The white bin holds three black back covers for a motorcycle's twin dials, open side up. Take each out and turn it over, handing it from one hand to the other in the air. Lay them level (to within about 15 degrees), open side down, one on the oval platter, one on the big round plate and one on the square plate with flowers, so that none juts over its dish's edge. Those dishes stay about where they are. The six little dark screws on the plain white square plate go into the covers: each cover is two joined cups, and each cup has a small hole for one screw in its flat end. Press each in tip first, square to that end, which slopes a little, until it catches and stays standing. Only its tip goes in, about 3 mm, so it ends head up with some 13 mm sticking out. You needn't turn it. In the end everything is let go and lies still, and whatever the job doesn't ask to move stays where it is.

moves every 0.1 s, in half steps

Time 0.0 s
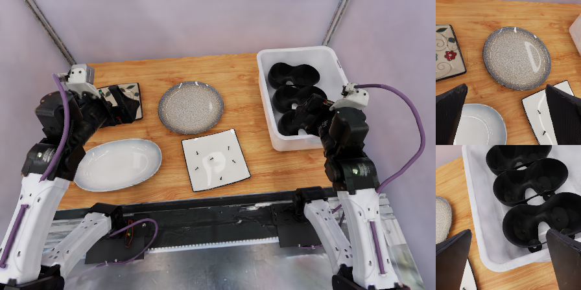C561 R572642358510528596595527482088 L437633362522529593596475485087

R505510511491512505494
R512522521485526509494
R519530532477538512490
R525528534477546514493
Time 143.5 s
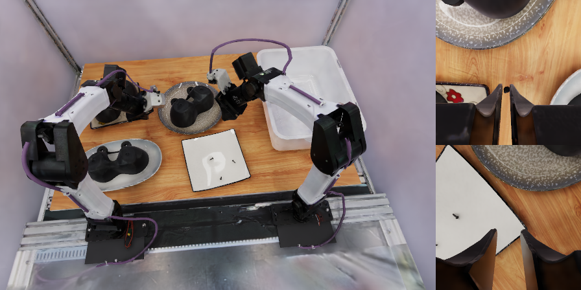C561 R509674380440577521545510589030 L437686386547583529519523405006

R506512456500540482500 L468430559517468469495
R508514461498536484500 L477432556517472471495
R506512454498538484500 L468430561517470471495
R511514451496542482500 L466434563515468469495
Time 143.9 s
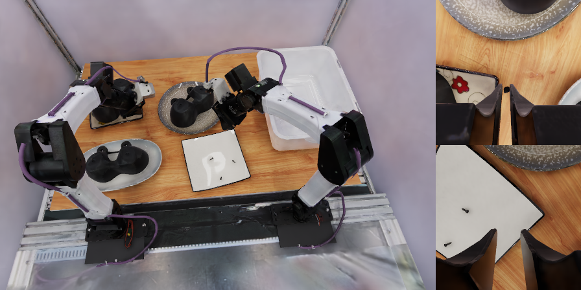C561 R509677370451583527558508581030 L431682390551577539537521410006

R514518453496538484500 L470440557515472473495
R515520443494538479500 L464440561515470471495
R518522441494542479500 L462440561515468469495
R515518451496538482500 L468440557515472473495
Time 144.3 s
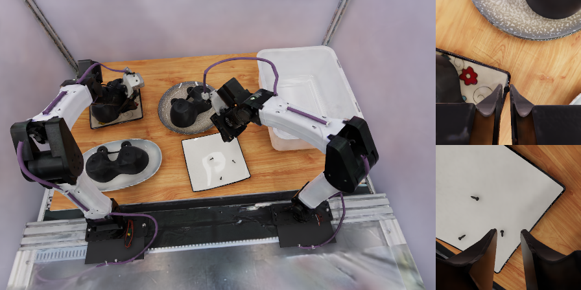C561 R510680360463588528569506572030 L425680395553571547553516417006

R518522441494540479500 L462436561515470471495
R520522440494544477500 L460434563515468471495
R519520450496538480500 L466436557514474475495
R517514469497528486500 L458434562515468473495
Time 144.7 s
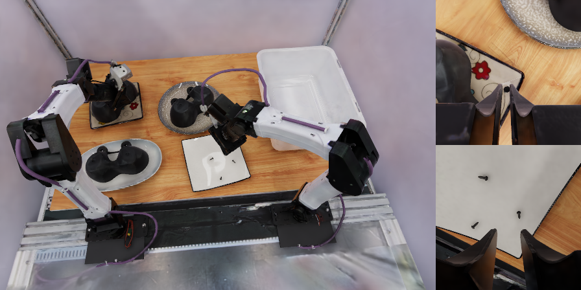C561 R511683349475593528578502563030 L420678400552565555567509426006

R516504496501522490500 L454432566515466469495
R511500507505516494500 L443428571517460465495
R507498509504512496500 L435424574518456463495
R505498511506508497500 L435422574518454463495
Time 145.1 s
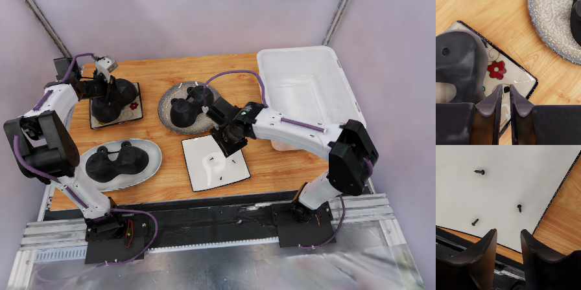C561 R512684348478594528581501558030 L412676406549558565581498441006

R505498511506508497500 L437418576518456463495
R503498510506506497500 L456424564519468474495
R501498506 L456424560518470478495
R500498504 L461428555518474480495
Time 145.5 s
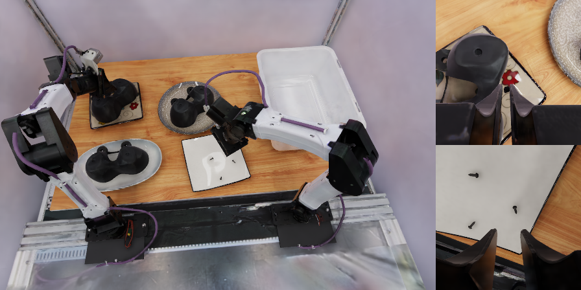C561 R513684349481593531583499555030 L406674412544551573589486456006

L457428554518474480495
L459432546517478486495
R496498500 L470446541517484492495
R496498500 L481454536516490498495
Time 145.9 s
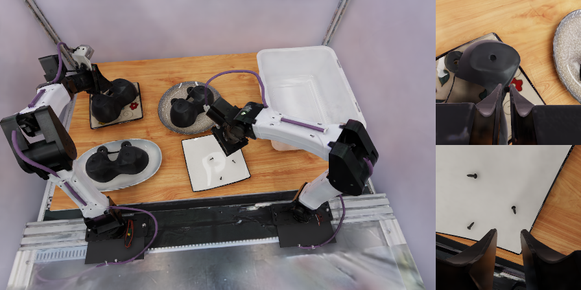C561 R513684349481593531583498555030 L402672415541548578591479465006

L484462537516492500495
L485468535516492502495
L485470533516492502495
L485472531516492503495
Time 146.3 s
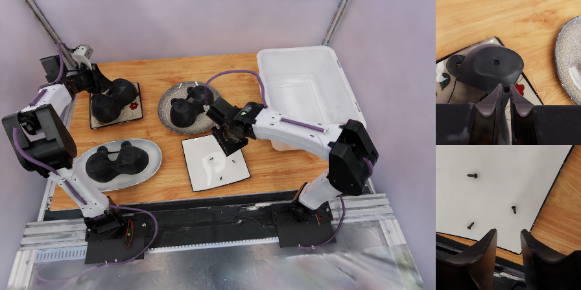C561 R513684349481593531583498555030 L402673417541546579591477466006

L485476529514492503495
L488478525512494503495
L488480519510494503495
L488478517510494503495
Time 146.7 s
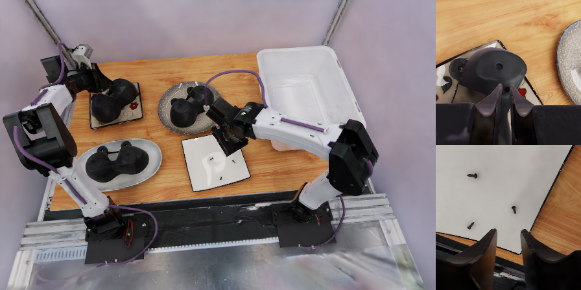C561 R513684349481593531583498555030 L401673418540545580591477467006

L488474517512494505495
L489474515512496505495
L491476513510496505495
L491478511508496505495
